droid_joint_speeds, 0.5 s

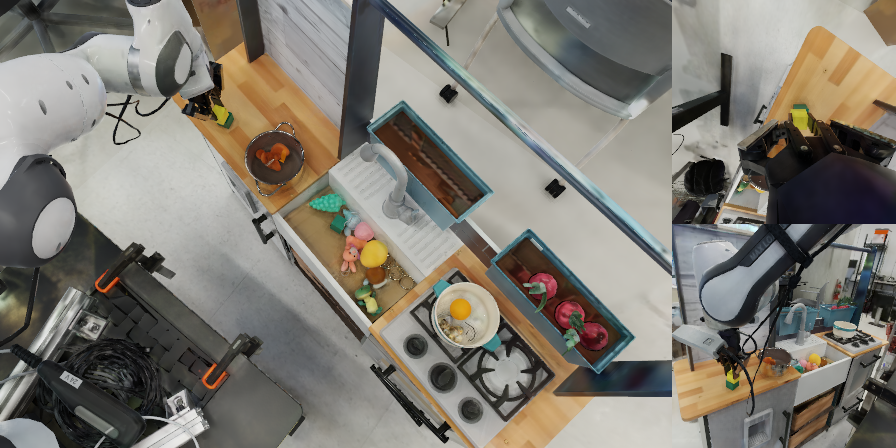R joints 25 73 0 -62 -10 134 103, 673 299 63, 0 -11 -99, 94 33 -3, 29. Camera 422 -280 1064, 22 19 -96, 66 -75 0

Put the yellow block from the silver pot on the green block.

[0.00, 0.01, 0.01, 0.02, -0.01, -0.03, 0.01, 0.99]
